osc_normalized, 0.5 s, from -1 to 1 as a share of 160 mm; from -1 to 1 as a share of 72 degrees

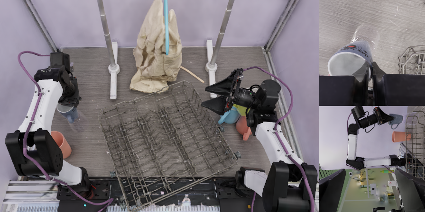R 254 -158 298, 37 93 -1, -3 1 -100, 88. L 307 350 170, 34 16 -93, 22 -97 -9, 6. Camera -167 -4 977, 49 1 -87, -1 -100 -2

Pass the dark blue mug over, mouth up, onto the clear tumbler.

[0.000, 0.000, 0.000, 0.000, 0.000, 0.000, -1.00, 0.002, -0.001, 0.005, 0.003, -0.004, -0.001, 0.22]
